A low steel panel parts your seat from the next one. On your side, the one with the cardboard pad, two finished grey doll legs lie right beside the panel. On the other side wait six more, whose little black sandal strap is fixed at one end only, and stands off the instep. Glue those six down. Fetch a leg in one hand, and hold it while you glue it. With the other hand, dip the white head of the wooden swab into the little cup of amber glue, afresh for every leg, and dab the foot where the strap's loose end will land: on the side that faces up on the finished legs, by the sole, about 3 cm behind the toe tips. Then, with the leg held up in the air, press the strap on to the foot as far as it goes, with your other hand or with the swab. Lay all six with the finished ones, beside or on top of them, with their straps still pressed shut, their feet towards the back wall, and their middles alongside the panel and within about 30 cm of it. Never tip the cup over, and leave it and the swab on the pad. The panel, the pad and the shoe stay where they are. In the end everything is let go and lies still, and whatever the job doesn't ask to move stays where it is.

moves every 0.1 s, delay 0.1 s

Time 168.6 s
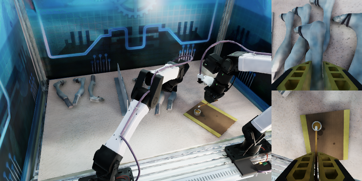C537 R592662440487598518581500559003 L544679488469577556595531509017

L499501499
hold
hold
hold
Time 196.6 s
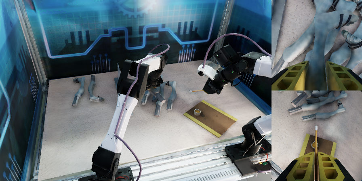C537 R585647445464584541555484582003 L526677486482589541591500540028

R520527488474533493498 L494507515510493505490
R516528490477529492498 L494503515510494504490
R512533489479519490498 L495502515510494505490
R509538488480510489498 L494503514509494505490
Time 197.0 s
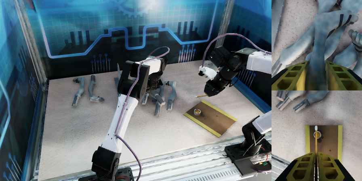C537 R589653443478593529576498565003 L525679486480589541591501542028

R507530489485505491498 L495503513509494505490
R507521490490503494498 L494503514509494505490
R507513490493503496498 L494503513508495505490
R507512490493503496498 L495503510507496504490
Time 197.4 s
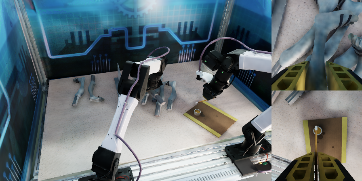C537 R590658442484596522579500561003 L525679488478588543590501544028

R507512490493502496498 L496501506505497503490
R507512490493502496498 L498499504503498502490
R506511491494502496498 L500497502
R505510492495501497498 L501498501
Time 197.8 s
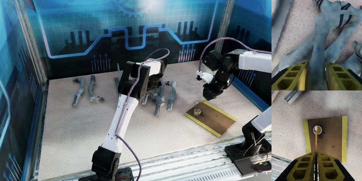C537 R590659442485597520580500560003 L523680490474585546588501547028

R504508493496501498498 L502498500
R502506495497500498498 L503498500
R501503497 L502498501
R500502499 L501498501
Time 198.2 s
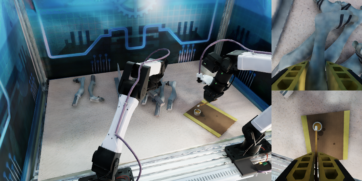C537 R591661440487598517581500559003 L523680490474585546588502547028

L501498501
L501498501
L501498501
L501498501
hold
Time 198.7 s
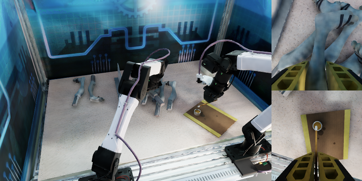C537 R591661440488598516581500559003 L523680490474585546588502547028

hold
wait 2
L500501499499501500514
L500501499499501500512
L500501499499501500510
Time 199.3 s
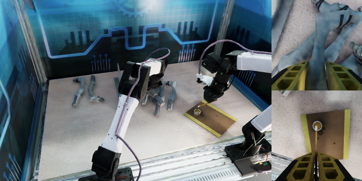C537 R591661440488598516581500559003 L523680490474584547588501547034

hold
L499502498
L499502498
L500475501504500498500
L502448503509500495500
L502431503512500494500
L501416503515500493500
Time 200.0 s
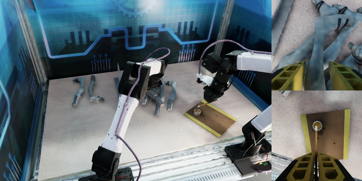C537 R591661440488598516581500559003 L524678491474584548588500547039

L488408504513504493500
L475410504509508494500
L455424505503514497500
L435436508499517500500
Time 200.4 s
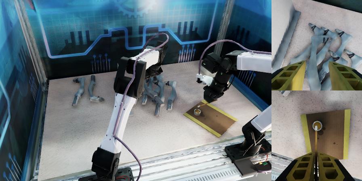C537 R591661440488598516581500559003 L522656493482579558590489542039

L424450506496519503500
L424459503496522504500
L429469497497524504500
L432476493497525504500
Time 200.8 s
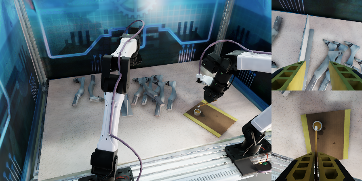C537 R591661440488598516581500559003 L496646498487581557594493532039

L433482494501525504500
L433485496504524503500
L433489497508524503500
L433492500512524503500
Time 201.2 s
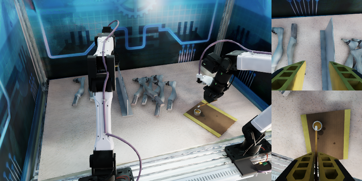C537 R591661440488598516581500559003 L470648497494584554599497516039

L435496501515524504500
L436496503519523506500
L443501501520522506500
L448505499519521507500
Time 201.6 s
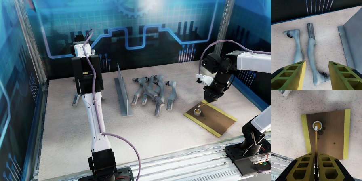C537 R591661440488598516581500559003 L445656493501582557600499501039

L457513499516518505500
L463522501513515504500
L475526505508511502500
L485532506504507500500
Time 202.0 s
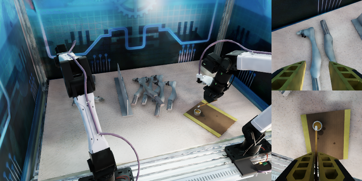C537 R591661440488598516581500559003 L428662490504577564599504489039

L495523505502505499500
L499506506504504499500
L500495506506504499500
L499493506506503499500
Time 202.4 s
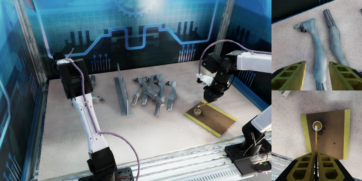C537 R591661440488598516581500559003 L426671490506578562599504486039

L499493505506503499500
L499494505505502499500
L499495503504502499500
L499497501503501499500
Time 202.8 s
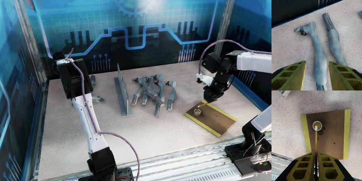C537 R591661440488598516581500559003 L426670491507576565599504485039

hold
hold
L501502498
L502501498
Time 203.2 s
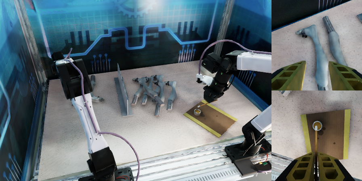C537 R591661440488598516581500559003 L425669492508574567599504484039

L501500498
hold
hold
L500497500
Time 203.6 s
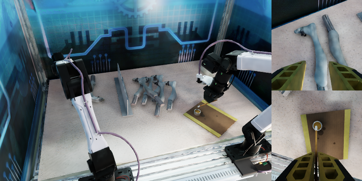C537 R591661440488598516581500559003 L426670491508575566599503484039

L500497500
R499501502499500499498 L504508502499499501518
R499503505498499498498 L508518504499498502518
R497506508496498497498 L510527505498498501509
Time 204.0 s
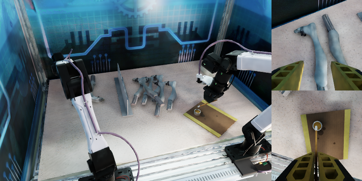C537 R591662440488598516581500559003 L426671491508575566599503484052

R495507510495498496498 L509531505497497501500
R495506511496499496498 L508531506497497501500
R495505511496499497498 L506537504495497500500
R497505508497500497498 L504541500493497499500
